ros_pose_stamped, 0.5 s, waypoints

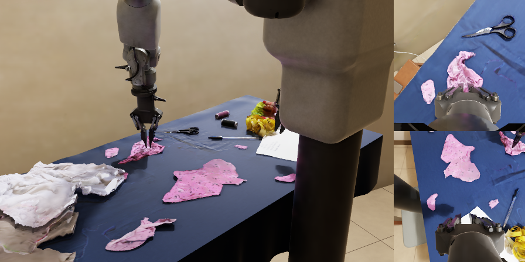R 256 -188 91, 9 37 -93, 97 -25 0, 23. L 552 51 20, 6 -7 -100, -77 -64 0, 12. Camera -498 880 625, 66 -65 -39, -70 -71 0
right_pose: {position: {x: 0.2557, y: -0.1883, z: 0.0910}, orientation: {x: -0.775, y: -0.602, z: -0.153, w: 0.118}}
right_gripper: {position: 0.0229}
left_pose: {position: {x: 0.5522, y: 0.0511, z: 0.0203}, orientation: {x: 0.906, y: -0.422, z: 0.041, w: 0.019}}
left_gripper: {position: 0.0119}

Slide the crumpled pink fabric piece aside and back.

right_pose: {position: {x: 0.2558, y: -0.1888, z: 0.0904}, orientation: {x: -0.775, y: -0.602, z: -0.153, w: 0.118}}
right_gripper: {position: 0.0220}
left_pose: {position: {x: 0.5264, y: 0.0345, z: 0.0197}, orientation: {x: 0.908, y: -0.416, z: 0.043, w: 0.018}}
left_gripper: {position: 0.0117}
